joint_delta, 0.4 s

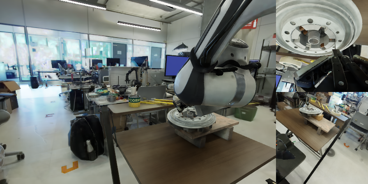R joints 44 48 -23 -115 52 197 -23, 690 119 164, 65 -16 -75, 4 98 -18, 3. Camera 243 530 358, 89 -40 -20, -40 -91 2

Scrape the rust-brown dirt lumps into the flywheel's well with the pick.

R542498454498517459501497
